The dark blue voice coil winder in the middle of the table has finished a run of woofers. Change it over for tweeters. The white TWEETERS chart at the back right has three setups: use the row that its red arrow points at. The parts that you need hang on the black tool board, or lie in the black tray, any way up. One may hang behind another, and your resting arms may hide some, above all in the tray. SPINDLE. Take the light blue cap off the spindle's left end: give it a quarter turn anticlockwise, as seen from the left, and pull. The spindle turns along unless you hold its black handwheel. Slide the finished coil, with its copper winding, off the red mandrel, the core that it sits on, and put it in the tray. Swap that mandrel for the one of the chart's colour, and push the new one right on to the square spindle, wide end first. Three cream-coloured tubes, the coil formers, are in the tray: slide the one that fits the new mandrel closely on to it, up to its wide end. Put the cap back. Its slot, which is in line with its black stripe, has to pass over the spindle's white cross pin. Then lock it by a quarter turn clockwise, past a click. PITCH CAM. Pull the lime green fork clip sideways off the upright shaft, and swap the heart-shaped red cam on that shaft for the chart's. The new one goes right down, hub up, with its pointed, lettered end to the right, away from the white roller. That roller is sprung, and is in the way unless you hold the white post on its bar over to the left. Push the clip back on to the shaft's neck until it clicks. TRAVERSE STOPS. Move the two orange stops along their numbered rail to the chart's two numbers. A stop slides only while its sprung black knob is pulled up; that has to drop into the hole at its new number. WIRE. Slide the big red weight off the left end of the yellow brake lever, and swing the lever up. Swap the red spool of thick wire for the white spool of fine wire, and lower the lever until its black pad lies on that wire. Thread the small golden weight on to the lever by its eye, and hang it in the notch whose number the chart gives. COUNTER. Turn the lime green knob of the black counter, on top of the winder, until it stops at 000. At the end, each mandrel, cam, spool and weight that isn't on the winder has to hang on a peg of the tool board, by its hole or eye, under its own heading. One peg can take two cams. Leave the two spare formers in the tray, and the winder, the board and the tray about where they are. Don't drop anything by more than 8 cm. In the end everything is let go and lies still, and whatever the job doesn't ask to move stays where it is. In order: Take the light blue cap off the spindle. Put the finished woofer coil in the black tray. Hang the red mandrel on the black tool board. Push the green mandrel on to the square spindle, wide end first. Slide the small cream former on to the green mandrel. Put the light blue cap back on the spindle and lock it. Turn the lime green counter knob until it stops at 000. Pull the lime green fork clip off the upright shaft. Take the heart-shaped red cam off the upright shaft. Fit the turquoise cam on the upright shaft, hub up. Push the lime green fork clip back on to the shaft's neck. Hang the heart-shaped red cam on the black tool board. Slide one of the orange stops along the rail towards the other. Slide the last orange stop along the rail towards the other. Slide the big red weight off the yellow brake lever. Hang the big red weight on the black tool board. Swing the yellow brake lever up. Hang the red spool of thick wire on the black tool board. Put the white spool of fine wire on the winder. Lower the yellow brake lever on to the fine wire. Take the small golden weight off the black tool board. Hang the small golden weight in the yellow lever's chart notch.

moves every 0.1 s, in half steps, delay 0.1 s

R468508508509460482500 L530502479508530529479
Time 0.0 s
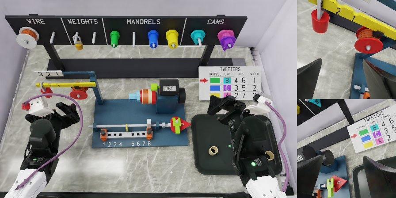C563 R569679339504520598590542488086 L425699340489526596593469519087

R440514516520420465500 L560504458515562555479
R433524523525400454500 L583508461520580572485
R433518526530394450500 L595494483524588577500
R433502523534394451500 L599478512530586579500
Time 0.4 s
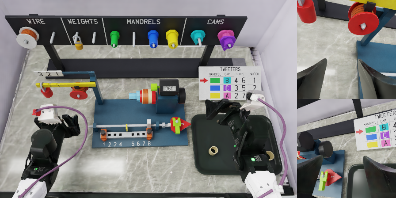C563 R566687341480521596594532513086 L432704334506525597599488497066

R436494521536394452500 L600474522531584577500
R443500518534396455500 L601480525532584576500
R448502518532398459500 L600480526530586574500
R446510510528398461500 L601480532532586573500
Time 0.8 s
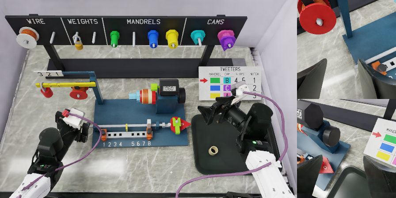C563 R559694344443524578582513556086 L445709335535529589588522458066

R444528497521398464500 L601484532530588572500
R447530490517400463500 L599496531525588571500
R450534482515400467500 L598506530522588573500
R454530487513402465500 L600504544521584571500
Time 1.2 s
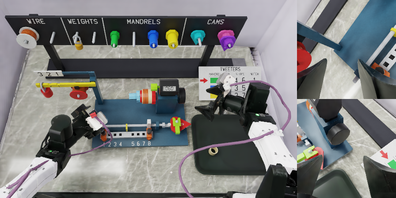C563 R555698349420533550551493586086 L459710340557538573553551432066

R452530486513402465500 L605504556519582567500
R458524499514418471500 L590498563517566551500
R466516509515434476500 L571492563516550539500
R463512498511460483500 L561478549514526519500
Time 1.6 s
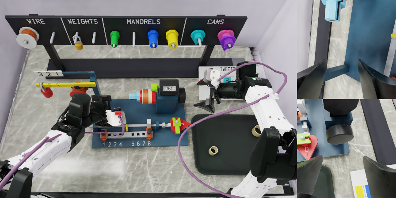C563 R551703356413545521512479597086 L473712350565552555510566425066

R461506487508482488500 L564460541514510504500
R465496480503492495500 L551464521511506498500
R475488484503494499500 L530472512508504498500
R489474491 L510480511506500499500
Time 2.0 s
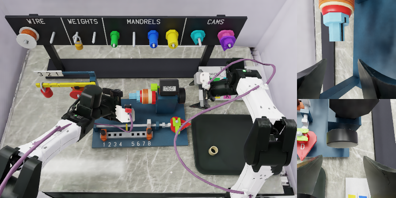C563 R546707356414550511498475597086 L481710354567554551499569428066

R495470492 L506480513
R494470491 L506480513
R494470491 L506480513
R494470491 L506480513
R495472492 L506480513
R495478492 L505482510
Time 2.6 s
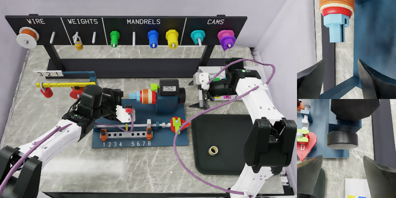C563 R546706355414550512498474597086 L481710354567554551499570428066

R494486494 L505488508
R494494498 L502494504
R494496501
R496496502
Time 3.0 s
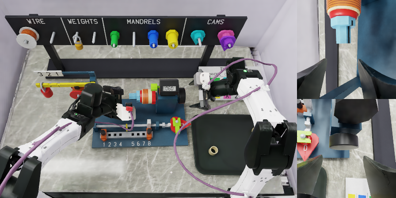C563 R546704354414550512498474597086 L481707355567552553500571429066

R496496502
R496498502
R494500501
hold
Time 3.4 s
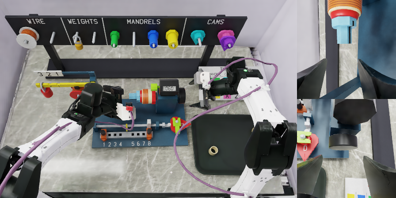C563 R546703355414550512498474596086 L481707356567552553500571430066

hold
hold
R502504501
R502504501
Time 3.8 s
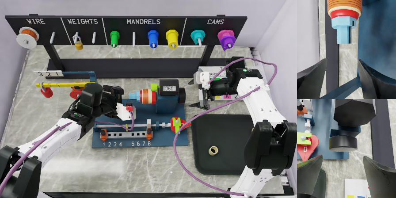C563 R545703354414549511498474596086 L482707356567552553500571429066

R502504501
R502504501
R502504501
R502504501
R502504501
R502504501
R497500515523500501500 L514502500
R495498530548500500500 L526504500498500499500
R489502521554502501500 L542504501
R484492511555502500500 L548500503
R471486512542502501500 L544494505
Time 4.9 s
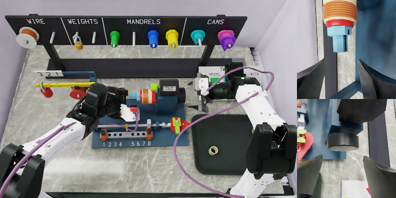C563 R545707355414547518498462592086 L486709355568553550498570428066

R461492516526502500500 L541492507
R460502517514502500500 L528490508
R466512512506502499500 L520490510502496497500
R480516506 L508490510
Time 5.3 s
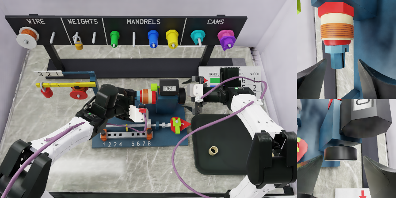C563 R538706356412543522497450587086 L493709354568554549497569428066

R489518502499504494500 L502488511
R497520501499504494500 L502490508
R502520501497504493500 L500492507
R506520502499506494500 L500490507
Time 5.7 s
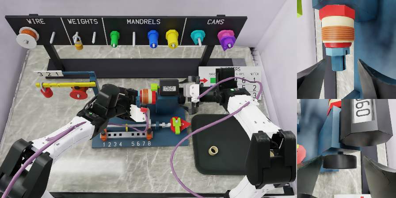C563 R535706356412542521497450586086 L494709354568554550498569428066

R506520502497506493500 L500492507
R506520502497506493500 L500492507
R506520502497506493500 L500492507
R504518500499504494500 L501492506
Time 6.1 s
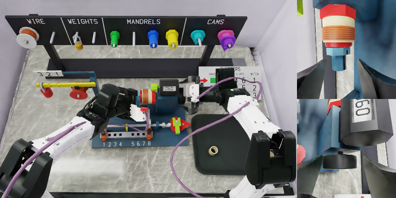C563 R535707356412542522498450587086 L494709354568554550499569428066

R503514499 L501494506
R502506501 L501496503
hold
hold
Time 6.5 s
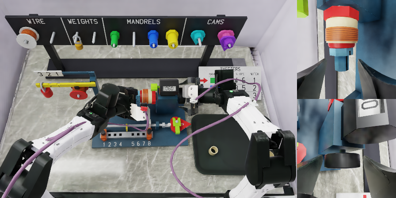C563 R536709356413544523498451587086 L494708355568553551500570429066

hold
hold
R498500499500500500460 L498502499500500500460
R498500499500500500460 L498502499500500500460
